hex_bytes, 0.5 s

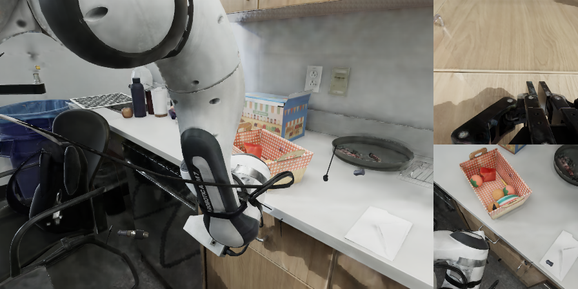R 74 516 595, 36 87 32, -68 1 73, 10. Camera 589, 0 36 93, 100 1 0

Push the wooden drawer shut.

7D980180E800800800E41
